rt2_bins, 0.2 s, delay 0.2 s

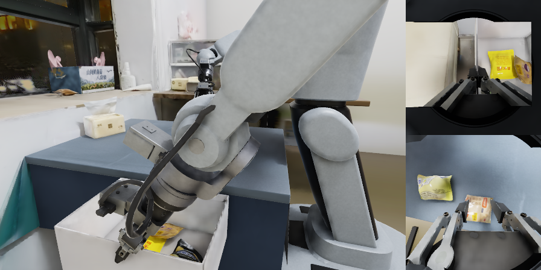R 439 -214 66, -10 54 -83, 98 20 1, 50. L 365 524 -46, 56 1 -83, 1 -100 0, 3. Camera 132 790 272, 28 -92 -28, -96 -29 0

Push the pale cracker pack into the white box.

0 130 119 125 127 128 128 128 128 128 128 128 128 128 255
